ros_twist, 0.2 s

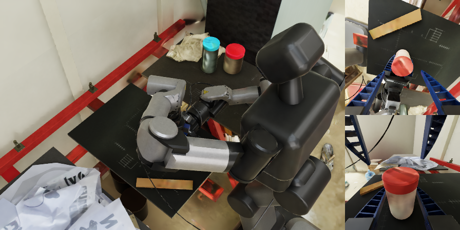R 344 178 62, 0 100 -9, 100 0 0, 71. L 346 175 152, 0 0 -100, 94 34 0, 101. Camera -157 756 1295, 38 -46 -80, -77 -64 0

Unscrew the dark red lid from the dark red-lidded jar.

right_twist: {linear: {x: 0.000, y: 0.000, z: 0.000}, angular: {x: 0.00, y: 0.00, z: 0.00}}
right_gripper: {position: 0.031}
left_twist: {linear: {x: 0.000, y: -0.002, z: -0.025}, angular: {x: 0.00, y: 0.00, z: 0.00}}
left_gripper: {position: 0.102}
